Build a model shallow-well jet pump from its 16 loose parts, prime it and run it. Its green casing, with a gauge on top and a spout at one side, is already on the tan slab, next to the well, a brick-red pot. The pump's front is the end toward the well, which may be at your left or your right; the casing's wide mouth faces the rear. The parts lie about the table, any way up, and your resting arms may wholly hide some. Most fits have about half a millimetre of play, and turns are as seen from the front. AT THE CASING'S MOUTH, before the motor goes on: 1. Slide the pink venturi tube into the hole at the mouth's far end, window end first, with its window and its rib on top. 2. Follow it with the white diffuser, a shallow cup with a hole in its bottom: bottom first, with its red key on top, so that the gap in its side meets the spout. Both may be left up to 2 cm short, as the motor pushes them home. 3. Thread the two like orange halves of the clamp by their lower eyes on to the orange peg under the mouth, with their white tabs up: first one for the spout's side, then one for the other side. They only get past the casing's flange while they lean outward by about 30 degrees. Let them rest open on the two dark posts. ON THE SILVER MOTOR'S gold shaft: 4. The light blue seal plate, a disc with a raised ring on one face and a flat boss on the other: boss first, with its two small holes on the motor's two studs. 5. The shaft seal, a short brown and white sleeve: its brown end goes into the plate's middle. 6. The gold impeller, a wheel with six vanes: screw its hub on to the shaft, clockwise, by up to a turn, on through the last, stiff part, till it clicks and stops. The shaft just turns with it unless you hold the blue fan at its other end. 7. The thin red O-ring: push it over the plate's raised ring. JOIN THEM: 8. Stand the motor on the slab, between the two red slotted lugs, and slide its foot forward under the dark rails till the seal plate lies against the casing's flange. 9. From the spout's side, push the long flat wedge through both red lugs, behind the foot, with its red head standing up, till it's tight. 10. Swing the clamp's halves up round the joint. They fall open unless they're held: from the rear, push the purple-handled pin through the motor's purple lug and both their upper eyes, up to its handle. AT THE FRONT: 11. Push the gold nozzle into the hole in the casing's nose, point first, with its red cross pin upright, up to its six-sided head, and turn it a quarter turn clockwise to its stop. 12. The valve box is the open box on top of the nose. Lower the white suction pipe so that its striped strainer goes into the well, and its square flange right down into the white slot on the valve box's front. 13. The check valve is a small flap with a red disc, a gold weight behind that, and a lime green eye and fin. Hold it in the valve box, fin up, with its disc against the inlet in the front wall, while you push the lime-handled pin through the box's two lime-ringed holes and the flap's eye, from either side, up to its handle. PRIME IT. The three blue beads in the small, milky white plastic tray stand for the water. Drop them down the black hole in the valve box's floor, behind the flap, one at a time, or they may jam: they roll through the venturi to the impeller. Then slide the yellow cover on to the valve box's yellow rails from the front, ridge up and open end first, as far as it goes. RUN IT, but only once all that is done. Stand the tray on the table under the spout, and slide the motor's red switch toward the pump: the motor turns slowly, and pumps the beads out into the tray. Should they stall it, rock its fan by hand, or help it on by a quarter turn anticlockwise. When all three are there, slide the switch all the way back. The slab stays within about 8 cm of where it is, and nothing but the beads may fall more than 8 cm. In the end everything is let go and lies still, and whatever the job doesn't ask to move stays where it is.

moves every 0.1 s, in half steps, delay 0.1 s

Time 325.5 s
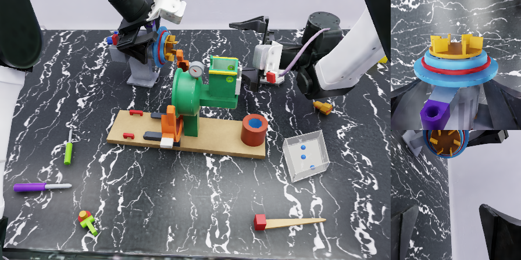C548 R516594401402498520509406534090 L474598403549586513478526406080

hold
L498498500500500502460
L498496500500500502460
L498498500500500502460
L498496500500500500460
L498496500500500500460
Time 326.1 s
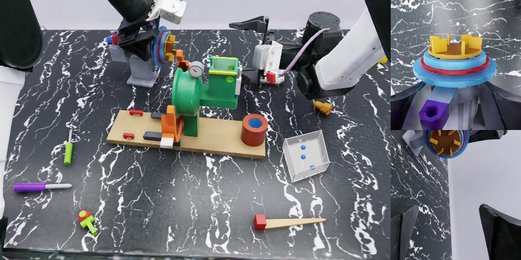C548 R516594401402498520509406534090 L474598403549586512478526406062

L498496500500500500460
L498484500
L498472500
L498460500
L498448498
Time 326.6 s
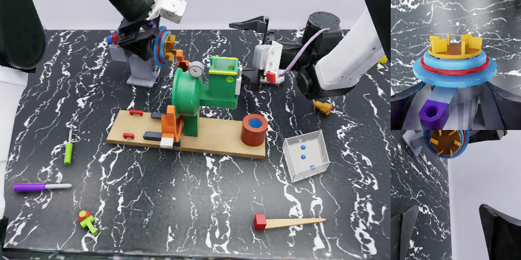C548 R516594401402498520509406534090 L474597403549587510478524405062

L500450500
L502450504508500499490
L503454508512500497490
L505456514514500497490
L505458516516500495490
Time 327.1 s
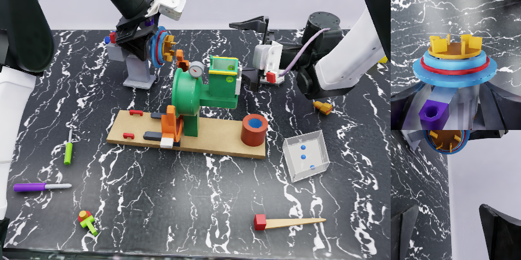C548 R516594401402498520509406534090 L473596400547588506478518404062

L505458516516500495490
L505458518516500495490
L505458516516500495490
L505460516514500495490
L503460512514500497490
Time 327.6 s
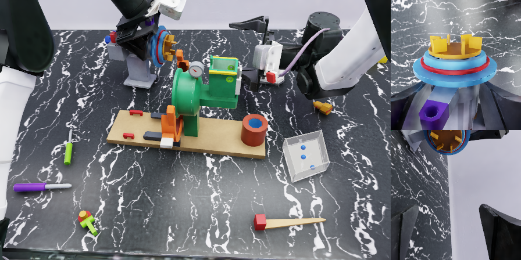C548 R516594401402498520509406534090 L473596401548588507478520405062

L501462508512500497490
L502466504510500499490
L500474502506500498490
L500492500
L498508500
